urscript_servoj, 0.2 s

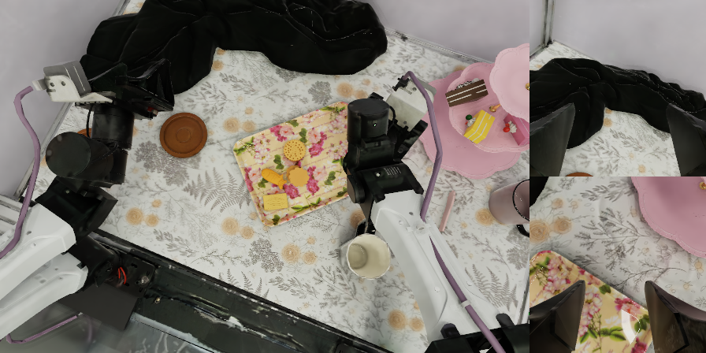R joints 30 110 76 -10 39 26, 459 -136 119, 81 -24 -53, -25 -97 7, 57. L joints -14 56 24 38 -27 -21, 351 299 258, 96 26 10, 20 -90 39, 86. Camera 153 2 765, 19 8 -98, 36 -93 0
servoj([0.5317, 1.9144, 1.3325, -0.1777, 0.6800, 0.4499]) # right
rq_move(87) # right
servoj([-0.2377, 0.9830, 0.4211, 0.6592, -0.4782, -0.3688]) # left
rq_move(0) # left

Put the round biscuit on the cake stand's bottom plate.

servoj([0.5882, 1.8261, 1.1976, 0.0061, 0.4985, 0.3102]) # right
rq_move(86) # right
